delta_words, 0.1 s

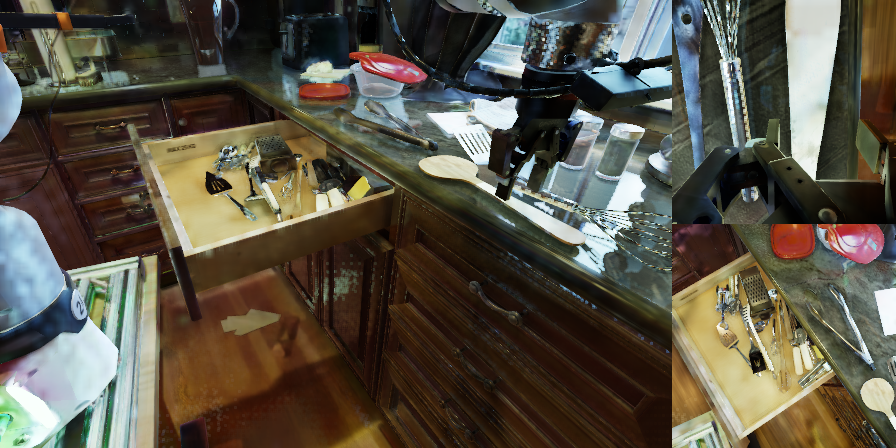R 267 253 473, -1 100 0, -90 -1 -43, 56. Camera 293, 0 55 83, 100 0 0

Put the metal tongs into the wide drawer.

R left 9 up 51 away 31 ccw 1 close 1
